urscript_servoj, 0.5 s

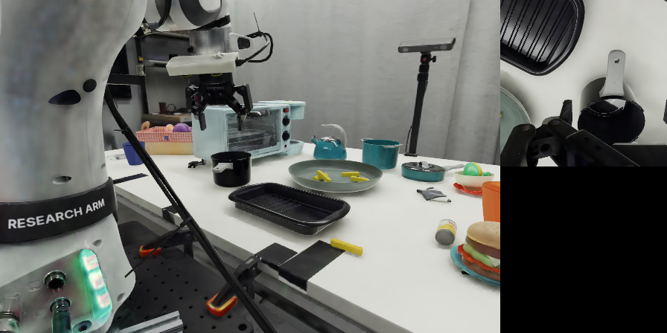R joints 28 -21 -6 -165 0 157 -10, 370 164 166, 19 12 -97, -54 84 0, 88. Camera -61 -379 253, 67 70 -25, 72 -70 -3
servoj([0.4957, -0.3629, -0.1042, -2.8730, 0.0056, 2.7454, -0.1745])
rq_move(0)

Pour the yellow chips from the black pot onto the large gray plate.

servoj([0.4945, -0.3671, -0.1032, -2.8806, 0.0055, 2.7493, -0.1715])
rq_move(1)
